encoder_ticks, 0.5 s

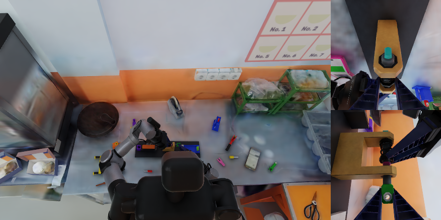R joints 14 -21 18 -106 -134 26 57, 367 -73 95, 74 67 0, 0 0 100, 18. L joints -56 35 -35 -96 76 85 -53, 375 -10 104, -3 -46 -89, 100 -6 0, 26. Camera -100 49 1320, 53 -3 -85, -5 -100 1
2211,1811,2247,841,525,2348,2693,18,1412,2452,1649,954,2911,3014,1445,26

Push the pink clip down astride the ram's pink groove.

2222,1807,2240,839,520,2361,2689,33,1412,2452,1649,954,2911,3014,1445,0
